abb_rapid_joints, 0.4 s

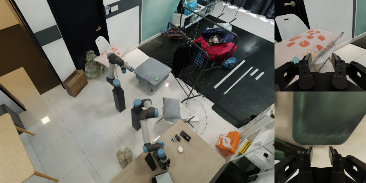R joints -302 -40 49 -122 -75 147, -313 -1114 786, 2 -45 -89, 100 5 0, 34. L joints -172 -75 130 -32 38 -189, 389 633 700, 46 85 -25, 85 -50 -17, 43. Camera -817 -1176 2728, 39 45 -80, 75 -66 0
T_ROB_R: MoveAbsJ [-302.5,-39.8,49.4,-122.1,-74.8,147.5], vmax, fine, tool0;
T_ROB_R: g_MoveTo 34.2;
T_ROB_L: MoveAbsJ [-172.4,-74.9,129.9,-31.6,38.0,-188.7], vmax, fine, tool0;
T_ROB_L: g_MoveTo 42.8;

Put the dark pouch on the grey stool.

T_ROB_R: MoveAbsJ [-302.5,-41.5,51.6,-119.4,-76.3,145.8], vmax, fine, tool0;
T_ROB_R: g_MoveTo 33.7;
T_ROB_L: g_MoveTo 42.7;
